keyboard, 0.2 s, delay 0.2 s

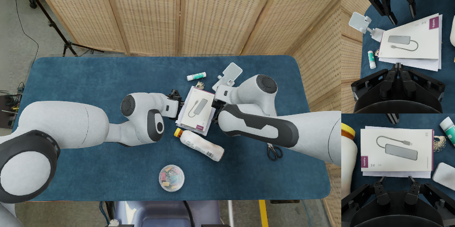R 210 826 321, -24 97 8, 34 0 94, 60. L 47 821 369, 56 75 36, -17 53 -83, 1. Camera 868, 0 93 36, 100 0 0

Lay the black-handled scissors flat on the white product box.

R> d1 r15 x1 L> a1 r16 w1 x1
